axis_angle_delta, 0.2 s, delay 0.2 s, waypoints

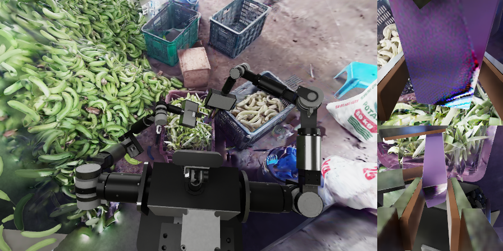R 445 -79 523, -27 29 -92, 0 -95 -31, 15. L 452 -57 473, 8 -85 -53, -95 10 -30, 47. Camera -198 18 1527, 50 2 -87, 6 -100 1

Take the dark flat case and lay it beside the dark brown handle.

right position: 0.0 0.1 0.0; rotation: 0.35 -0.42 0.84 0.1; gripper: 2.8
left position: 0.0 0.0 0.0; rotation: 0.82 0.57 -0.10 0.9; gripper: 4.0
